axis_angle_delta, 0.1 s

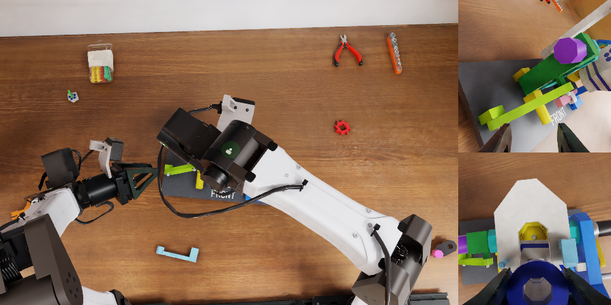R 303 15 231, 50 -11 -86, -23 -97 0, 38. L 310 192 100, 42 -84 -33, -52 -52 68, 34. Camera 33 35 906, 36 -2 -93, -4 -100 1

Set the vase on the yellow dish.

right position: 0.0 0.0 0.0; rotation: 0.26 -0.78 -0.57 0.1; gripper: 2.3
left position: 0.0 0.0 0.0; rotation: 0.60 0.75 0.27 0.1; gripper: 3.4
